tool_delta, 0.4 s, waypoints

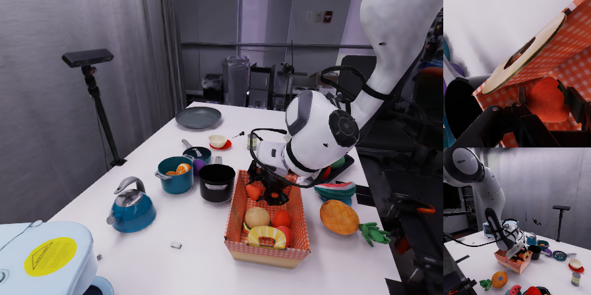R 98 463 527, -36 82 44, 52 57 -64, 48. Camera 525, 0 51 86, 100 0 0

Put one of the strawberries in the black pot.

R497459419493504507461
